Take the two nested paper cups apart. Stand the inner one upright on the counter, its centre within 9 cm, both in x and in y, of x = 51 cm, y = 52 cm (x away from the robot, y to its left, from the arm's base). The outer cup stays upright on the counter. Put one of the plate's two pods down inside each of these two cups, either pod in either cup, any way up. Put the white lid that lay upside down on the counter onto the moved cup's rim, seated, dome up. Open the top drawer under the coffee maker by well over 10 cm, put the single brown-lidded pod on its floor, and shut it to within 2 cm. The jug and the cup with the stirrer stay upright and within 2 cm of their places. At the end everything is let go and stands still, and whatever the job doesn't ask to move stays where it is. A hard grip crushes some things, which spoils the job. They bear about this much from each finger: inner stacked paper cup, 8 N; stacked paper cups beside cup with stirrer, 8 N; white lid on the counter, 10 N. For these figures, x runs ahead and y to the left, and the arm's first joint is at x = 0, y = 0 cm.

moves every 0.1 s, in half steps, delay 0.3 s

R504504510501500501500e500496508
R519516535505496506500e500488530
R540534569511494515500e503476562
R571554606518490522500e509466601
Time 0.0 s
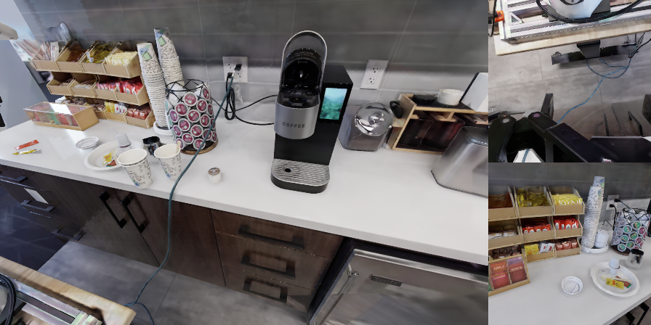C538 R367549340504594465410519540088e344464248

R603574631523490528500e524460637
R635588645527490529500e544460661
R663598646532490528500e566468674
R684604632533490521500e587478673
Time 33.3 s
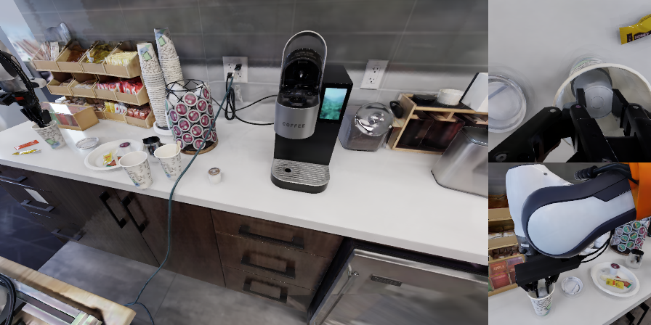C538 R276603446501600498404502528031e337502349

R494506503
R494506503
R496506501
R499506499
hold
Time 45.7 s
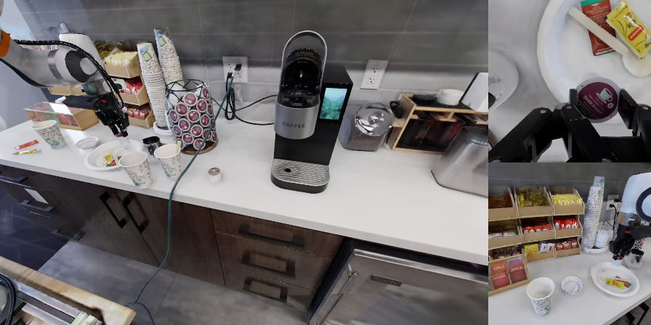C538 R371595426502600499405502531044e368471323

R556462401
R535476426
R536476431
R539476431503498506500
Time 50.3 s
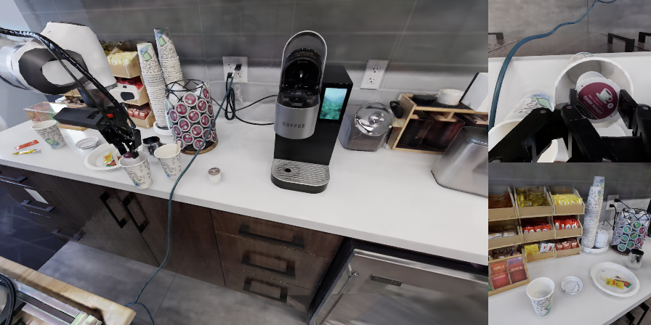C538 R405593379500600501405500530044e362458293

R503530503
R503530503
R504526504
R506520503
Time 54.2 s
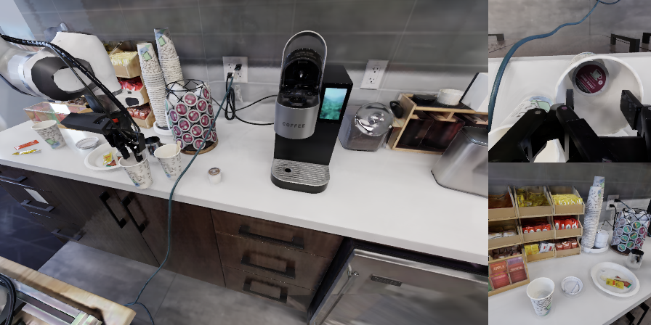C538 R407595380501600499405501531051e365459296

R574494436514526512500
R547506451511518509500
R547510456514518509500
R551510461515518508500
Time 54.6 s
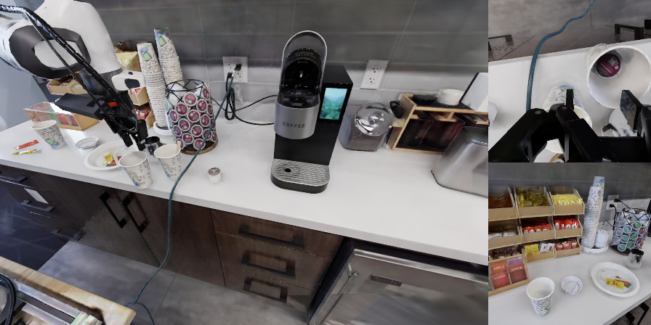C538 R417583375499600504409498542051e360457287

R567510454518522508500
R554508464515516505500
R558510462515518505500
R562514464515520505500
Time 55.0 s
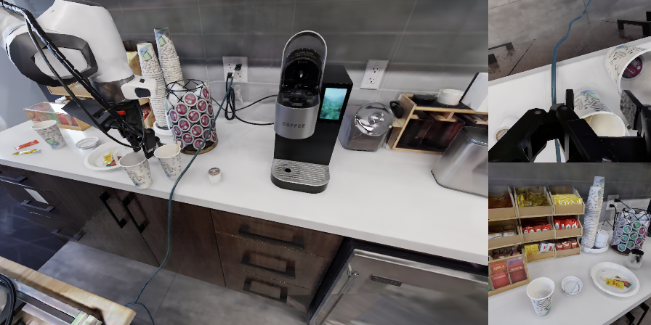C538 R425584368495600508415492552051e362457286

R574516459517524506500
R558516468514518503500
R563518468514518503500
R569520471515522505500
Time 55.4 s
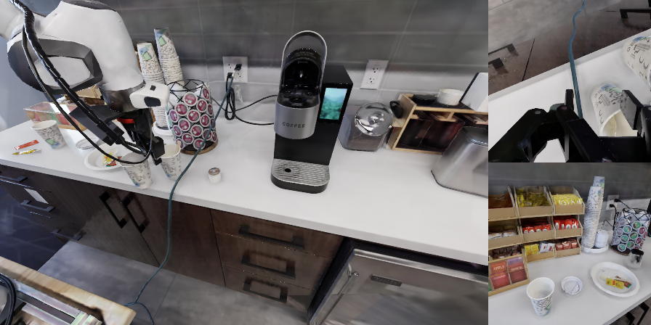C538 R434584362494599515421486560051e363457285

R582524465517526506500
R595530461518528505500
R600536461517528503500
R597540464515528505500
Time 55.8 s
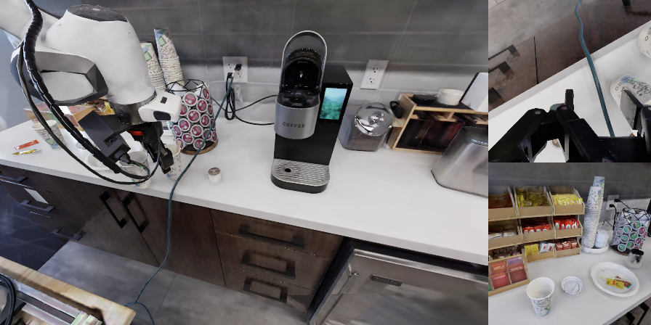C538 R442586356493597521429480568051e366457286

R597546469515528505500
R597552472515530505500
R597554472515528505500
R599562474514530503500
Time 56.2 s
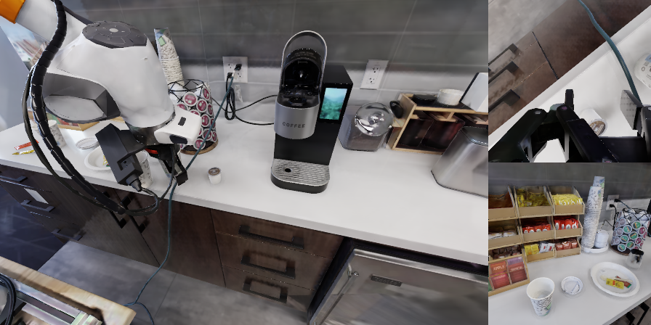C538 R454590350493595530442472576051e373459289

R597566475514530503500
R596570476514530503500
R593574479514528503500
R591578481514528503500
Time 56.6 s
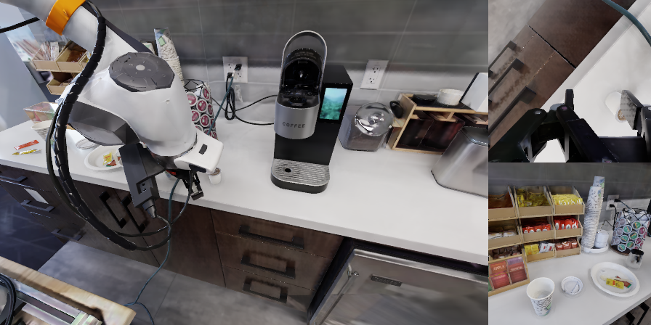C538 R466596346494592538455463582051e382462294

R591580483514528503500
R588584486515528505500
R585584489515528505500
R584586490515528505500
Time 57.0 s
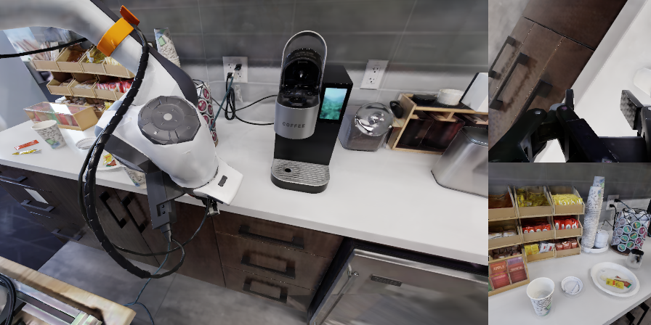C538 R478607342498589545472456585051e395469299

R564564492511520503500
R564564492511520503500
R570566493513522502500
R577572491515526502500
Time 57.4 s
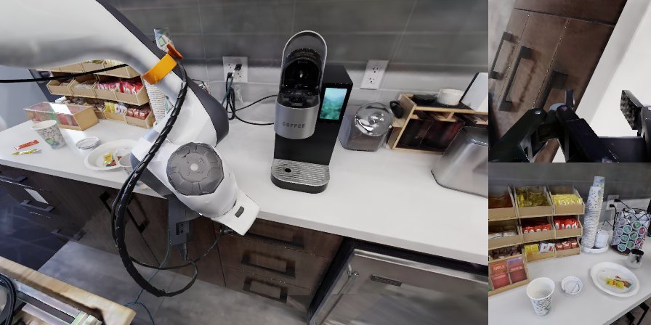C538 R487616341501587550484451586051e404476302

R561560489513520502500
R563566485513520502500
R567570487513522502500
R571572488513526502500
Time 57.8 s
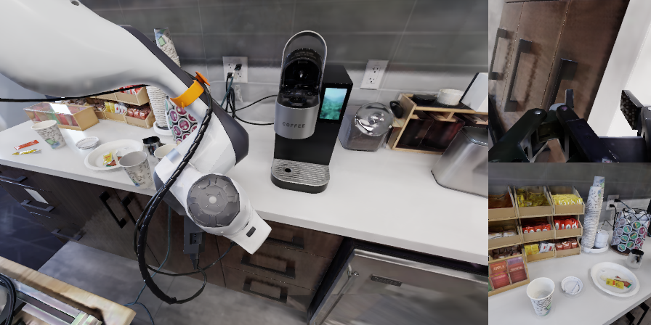C538 R495624340504584554495446584051e412484303

R560562488511520500500
R556558489510518502500
R550550489510518502500
R548544490508518500500
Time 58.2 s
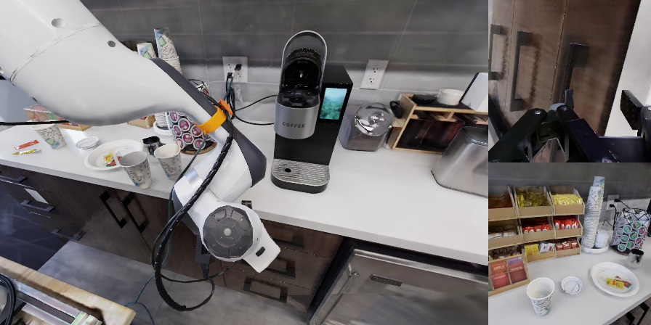C538 R503634339509581558506441581051e420493303

R543540490507516502500
R537536490507516502500
R533532491507514502500
R527530491506512500500
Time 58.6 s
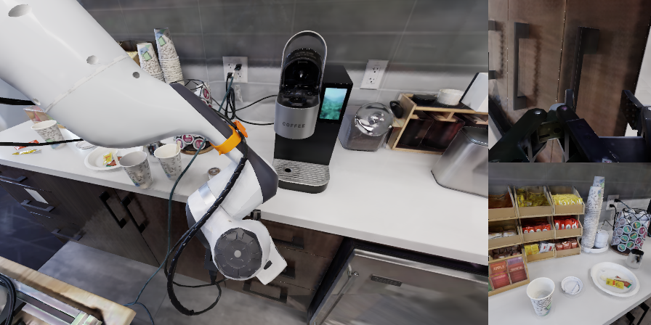C538 R508639338511579560512439578051e424499302

R526528490506512500500
R526526490504512502500
R523526489504512502500
R520522489503510500500
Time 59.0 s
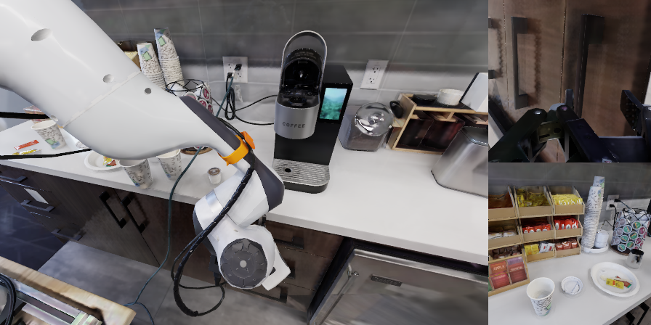C538 R511642338513578561515437577051e427503301

R516518491503508500500
R513514491503508500500
R510512490503506500500
R509510492503506500500
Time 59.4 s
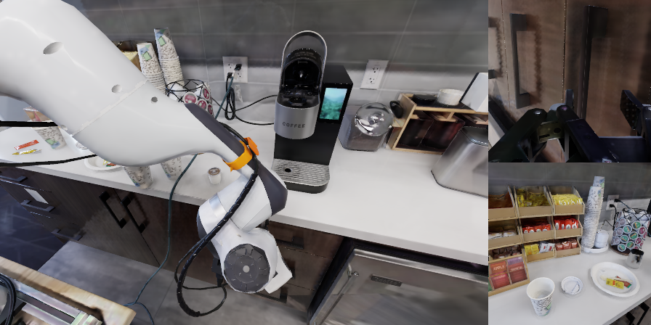C538 R513644338514578561517437576051e428505301

R507510490501506499500
R507510490
R504508493
R504504496
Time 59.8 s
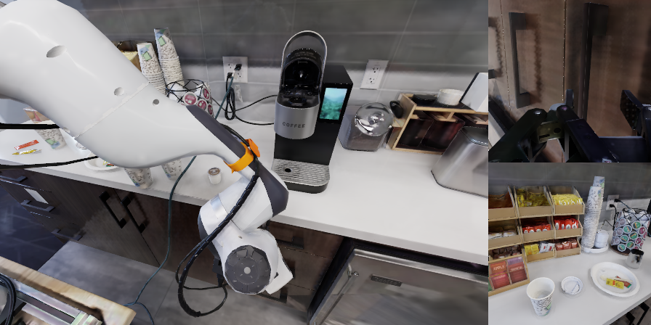C538 R513644337514577562519437575051e428505301

hold
hold
hold
hold
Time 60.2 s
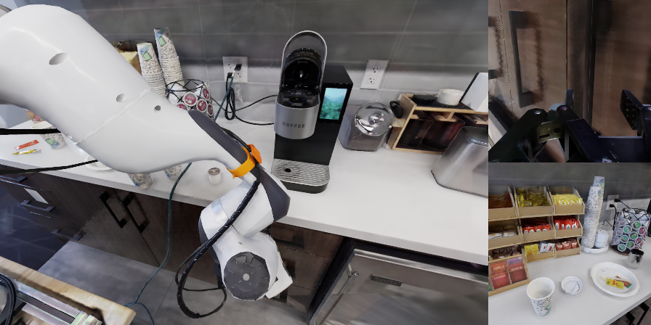C538 R514645336515577562521436574051e429506300

hold
hold
hold
hold
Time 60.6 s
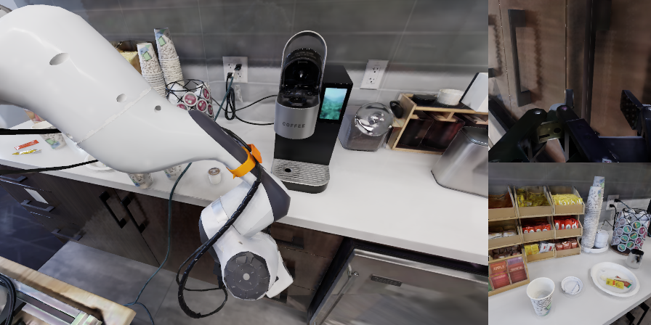C538 R514645337516577562519436574051e429506300

hold
R500516511500500500475
R502530520500500500475
R503536524500500500477
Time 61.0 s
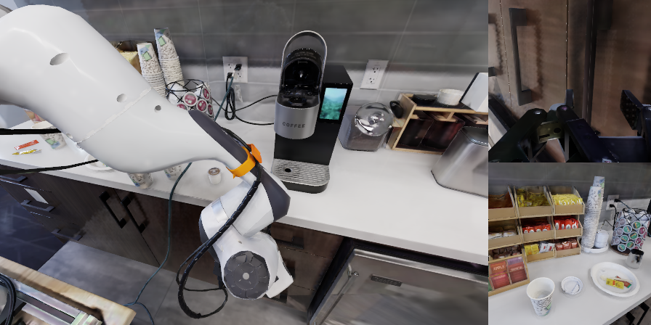C538 R515645336516577562519436575051e429507301

R508540523500500500486
R511536520500500500495
R512532519
R512522513
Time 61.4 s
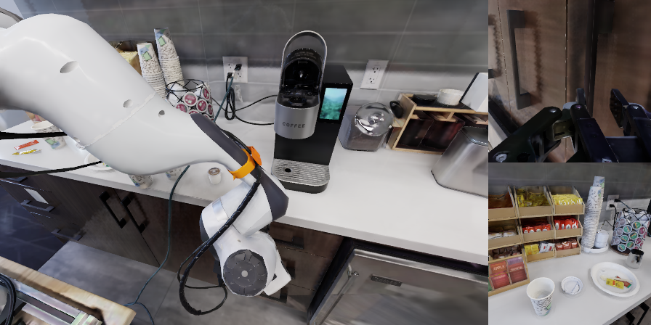C538 R514649339516577562520436574025e429509301

R512520513
R509518513
R508518514
R508520514
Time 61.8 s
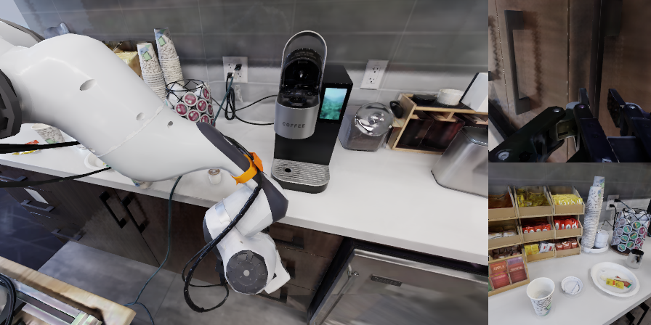C538 R515652341516576562520436574025e430512302

R508520514
R507516510
R507512507
R505508506
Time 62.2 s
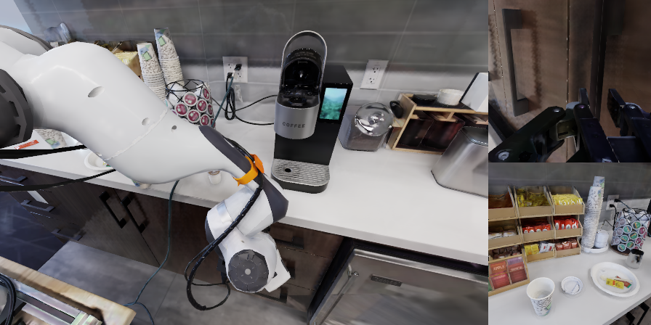C538 R515654343516576563519435574025e431514302

R506504503
R504504504
R504504504
R503504503
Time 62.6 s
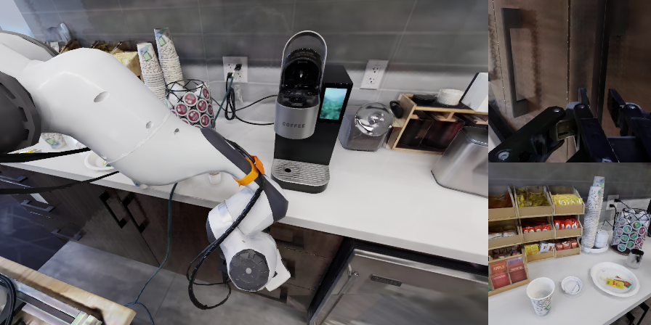C538 R515655343516576563519435574025e431515303

R501504501
hold
hold
hold
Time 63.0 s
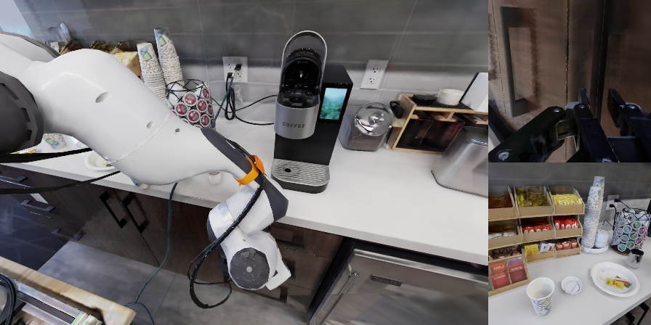C538 R516655344516576562519436574025e431516303

R500500497499500501474
R499500499500500500474
R499500501500500500476
R497500500500500500486
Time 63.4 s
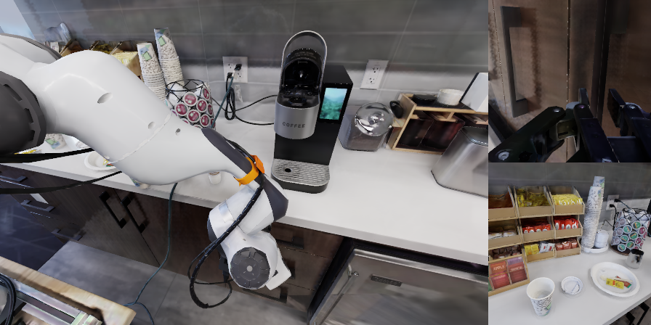C538 R516655344516577562519436574024e431516303

R497500500500500500486
R497500500500500500486
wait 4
R496500490
R492500480
R489500464
R483500447
R479500424
R474500407
R469500387
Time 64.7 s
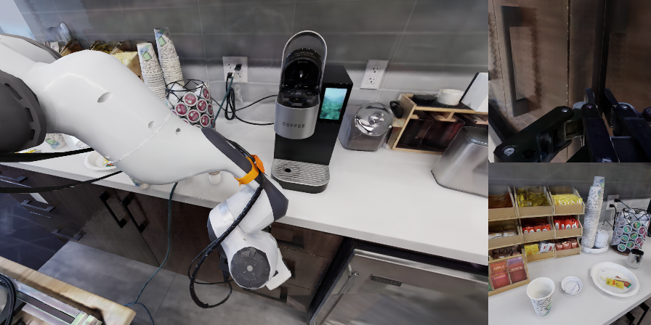C538 R516655344516577562519436574014e431516303

R465500374
R470500389
R469500387
R470500389
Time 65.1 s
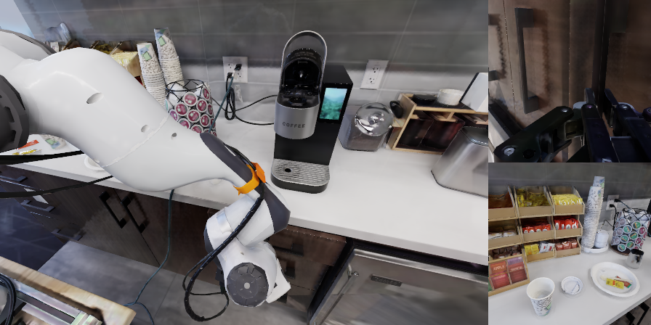C538 R514655334516577562520436574014e432514300

R475500403
R474500399
R474500401
R475500403
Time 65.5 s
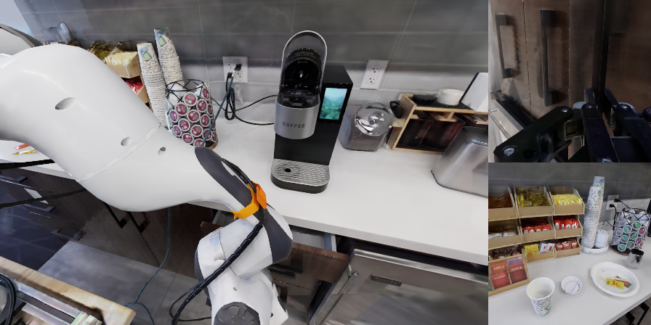C538 R511655323516576563520435574014e432511295

R480500423
R481500430
R484500439
R485500443
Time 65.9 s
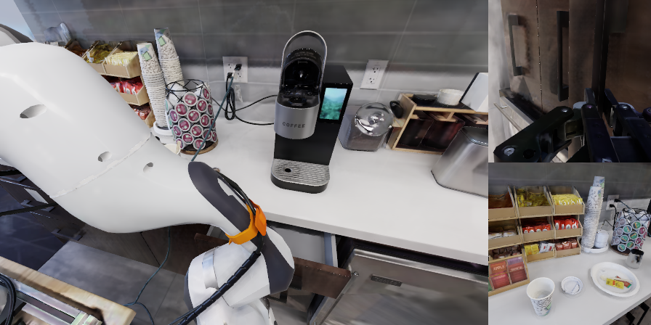C538 R508655312516576563520435574014e432510291

R486500447
R488500449
R488500451
R488500451
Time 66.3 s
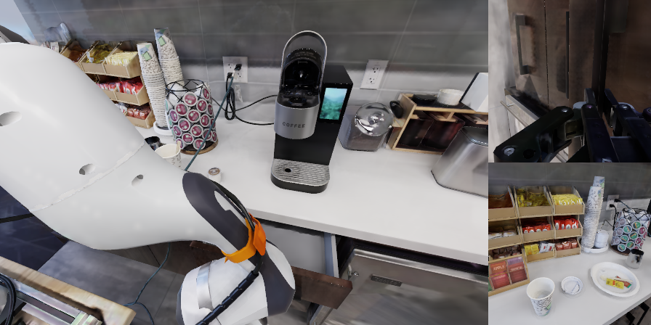C538 R506655307516576563520435574014e432509288

R489500453
R489500453
R490500460
R491500464
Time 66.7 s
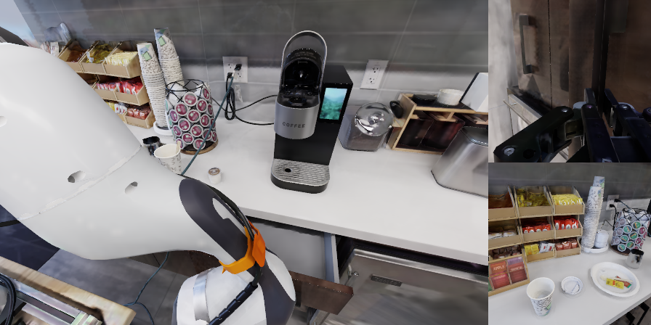C538 R505655303516576563520435574014e432509287

R494500470
R494500473
R494500473
R494500473
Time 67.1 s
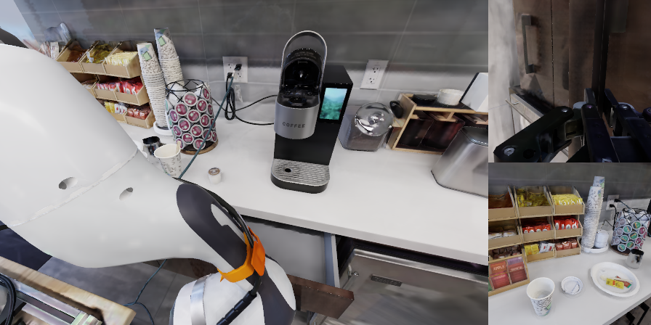C538 R505655301516576563520435574014e432509286

R494500473
R494500473
R494500473
R494500473
R494500473
R494500473
R494500473
R494500473497498500514
R494500473497498500512
R494500473497498500512
R494498481500498500506
R492498491
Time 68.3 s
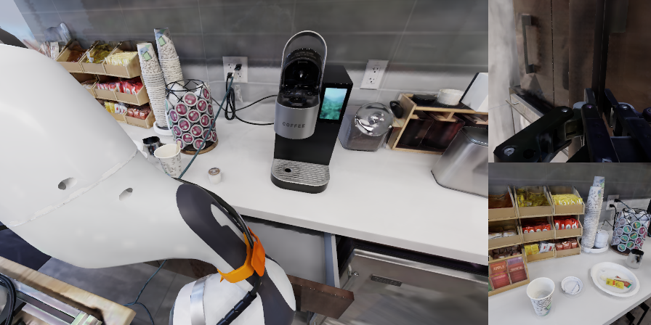C538 R505655300516577562520436574020e432509285

R493498496
R494498500
R494498503
R494498505
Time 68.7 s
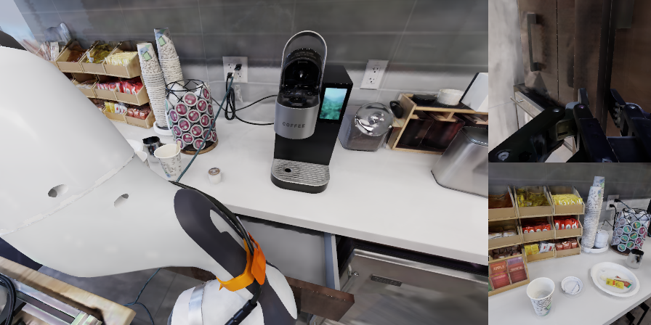C538 R505655298516577562520436574026e432509284

R496498507
R496498507
R489470485
R486440464
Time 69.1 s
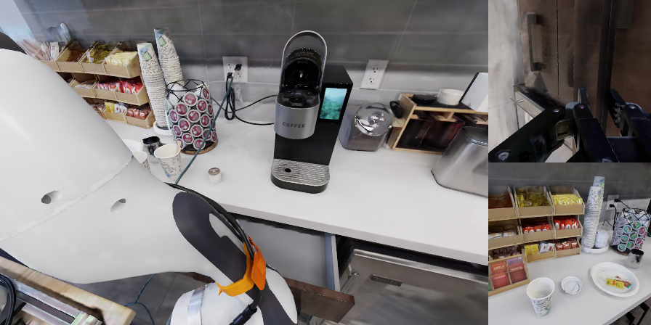C538 R505655297516577562520436574026e432508283

R483400467494498500500
R480366475490496501500
R479340506486494502500
R476328530481492504500
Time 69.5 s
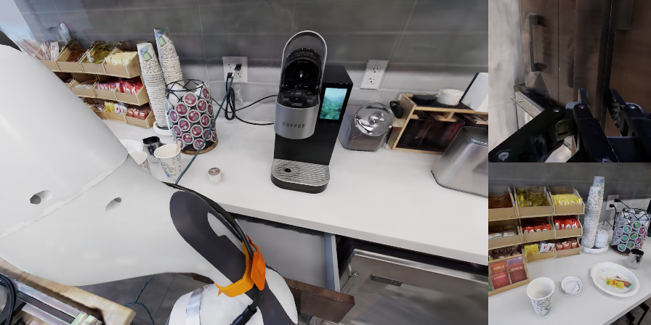C538 R504653295515577561518437575026e431506283

R471328551477492505500
R465334560476492506500
R455348578474494505500
R447362587474494505500
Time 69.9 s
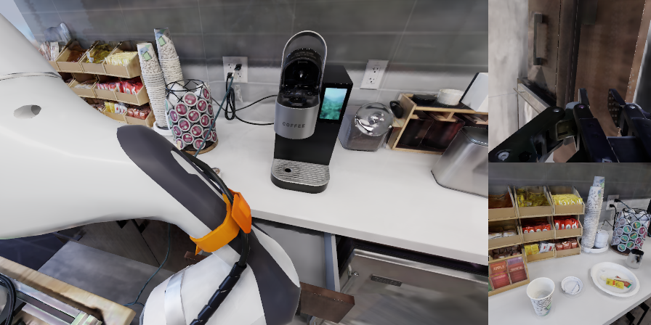C538 R504630294512583555512444582026e421490285

R442394590476494503500
R442420587479496504500
R442442581481498504500
R456462555487500504500
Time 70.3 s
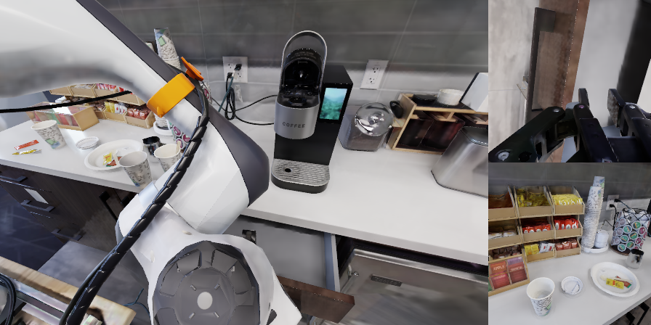C538 R501612304508589545507454589026e409477291

R458472555489500502500
R458478561489500502500
R455480572486500502500
R462482562489502502500
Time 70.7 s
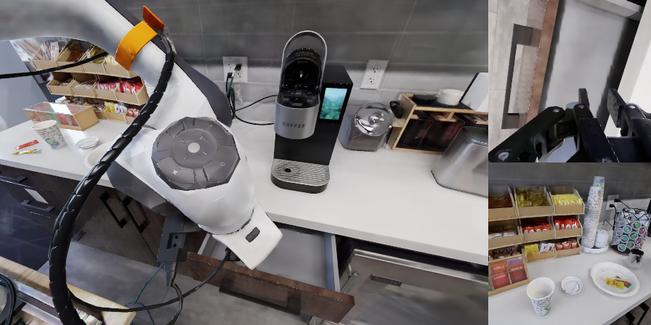C538 R495604318505593536502464593026e399470295

R459482568489502502500
R458482569489502502500
R455482578489500502500
R462482562491502503500
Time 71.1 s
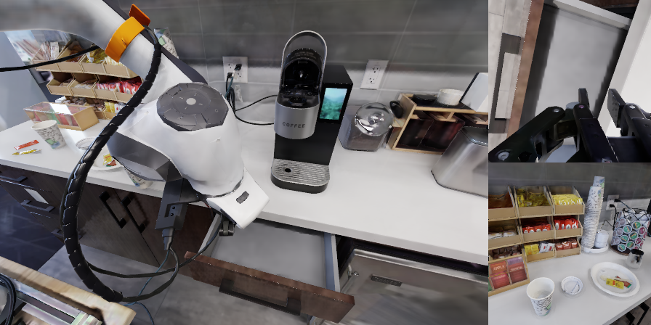C538 R490602328504595529499471596026e395469298

R462484565491502503500
R461484567490502501500
R458484578489500502500
R464484564491502503500
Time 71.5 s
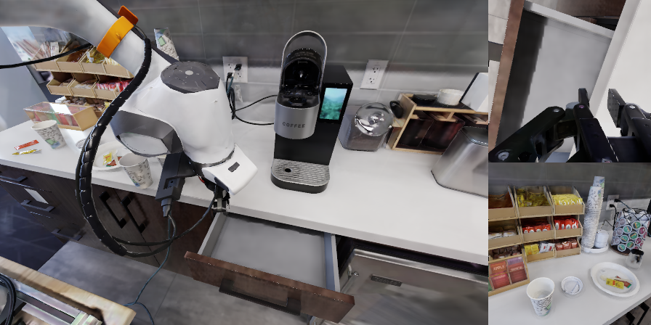C538 R486601338503597524497476597026e392468301

R465484568490502501500
R468484571489500502500
R466484581487500501500
R474486568490502504500
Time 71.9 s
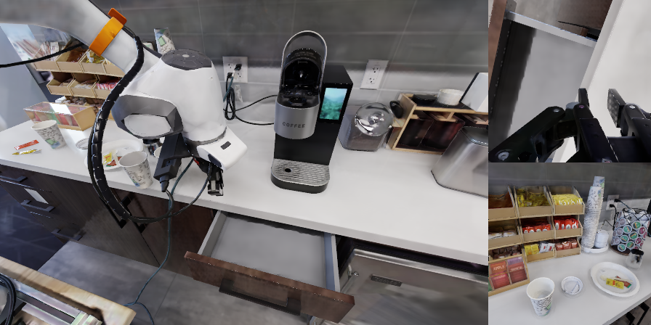C538 R480600349502598518494482598026e389468304

R473492571488502505500
R476500574487500507500
R477506581486500505500
R483510570487500507500
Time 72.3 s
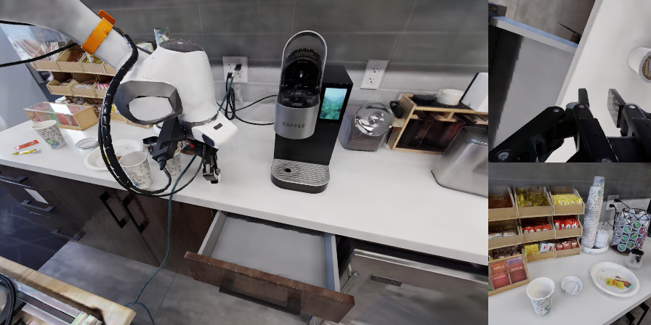C538 R476598360503599513490488599026e387468307

R486516565487502507500
R492516554487502507500
R496516548488504505500
R497514544488504505500
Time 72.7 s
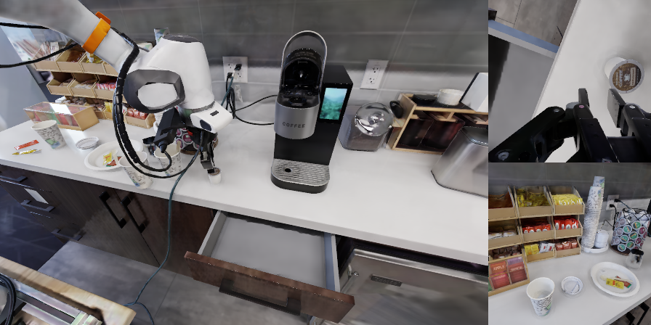C538 R472598369502600509487492599026e387469310

R496512539490504504500
R496510534490504504500
R496508528491504505500
R495508527493504504500
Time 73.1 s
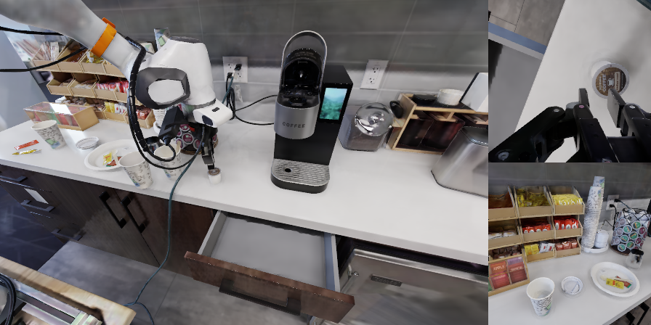C538 R471601376502600504486496599026e388472315

R495508524493504504500
R493508525493504504500
R494506520493504504500
R495504515494506505500
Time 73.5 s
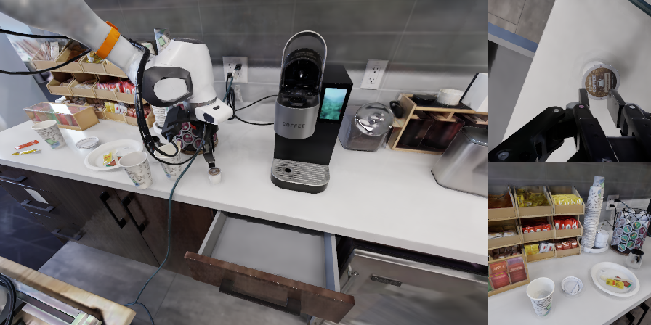C538 R471601379502600503485497599026e388473317

R495502510494506505500
R497500508496506504500
R496500507496506504500
R496500507496506504500
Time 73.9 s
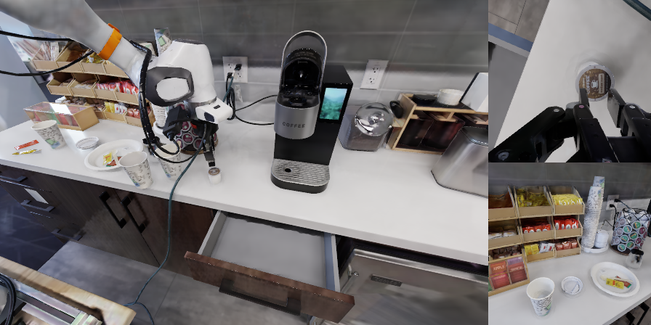C538 R471602381502600502484499599026e389475319

R497500506496506504500
R498502504
hold
hold
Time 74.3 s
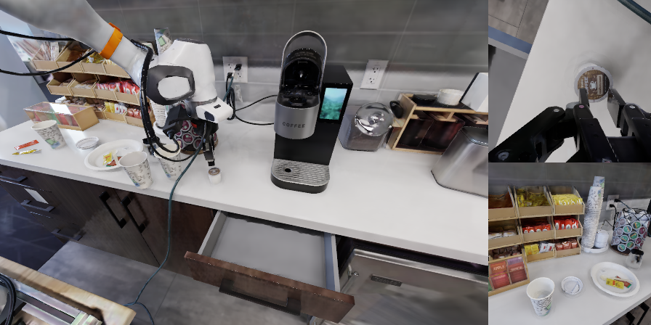C538 R470602382500600501486499599026e389475319

hold
hold
hold
hold
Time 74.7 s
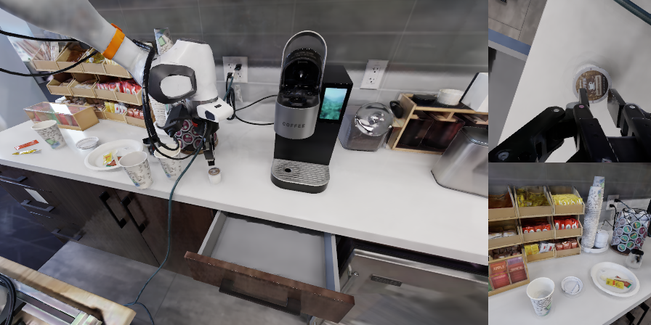C538 R470603382500600499487501599026e389476320

hold
R499516501500498500536
R499534501500498500536
R500548503501500499534
R501552504501500499525
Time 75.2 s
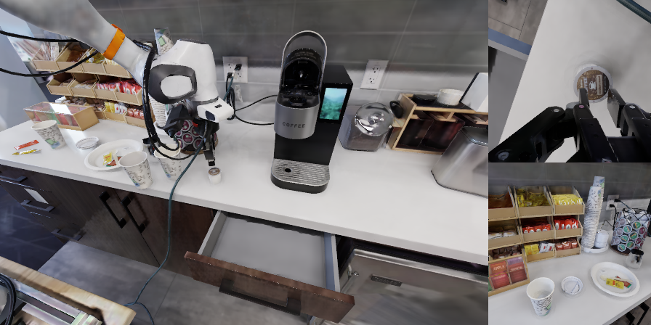C538 R471603382500600499487501599028e389476321

R503548509504500499517
R502534511504500499508
R504528513507500499500
R505522514507498499500
